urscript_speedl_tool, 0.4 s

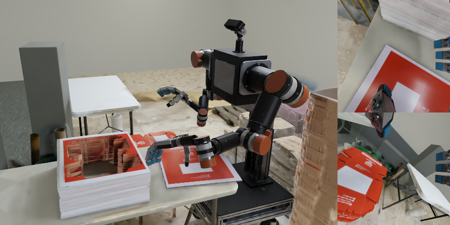R -17 732 2223, -74 61 -28, 34 -2 -94, 142, tips -102 -34 149, -164 -201 127, -135 -219 125, -105 -237 123. L 34 783 1389, 15 95 -28, -94 22 27, 144, tips -104 36 147, -157 205 127, -127 222 126, -94 234 127. Camera 867, 0 34 94, 100 0 0

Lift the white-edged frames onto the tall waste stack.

speedl(in_tool([0.000, 0.000, 0.000, 0.00, 0.00, 0.00]), a=5) # right
rq_move(1) # right
set_thumb([0.000, 0.000, 0.000]) # right
set_index([0.000, 0.000, 0.000]) # right
set_middle([0.000, 0.000, 0.000]) # right
set_ring([0.000, 0.000, 0.000]) # right
speedl(in_tool([-0.023, 0.040, 0.066, 0.05, -0.06, -0.04]), a=5) # left
rq_move(2) # left
set_thumb([0.000, 0.000, 0.000]) # left
set_index([0.000, 0.000, 0.000]) # left
set_middle([0.000, 0.000, 0.000]) # left
set_ring([0.000, 0.000, 0.000]) # left
